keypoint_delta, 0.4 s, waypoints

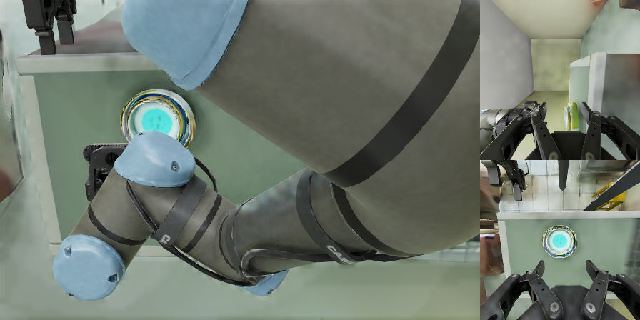R -219 841 -367, 0 100 0, 100 0 5, 87. L -377 916 -203, 4 0 -100, 0 100 0, 74. Camera 852, -9 92 -39, 100 9 0

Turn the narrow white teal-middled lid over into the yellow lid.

done
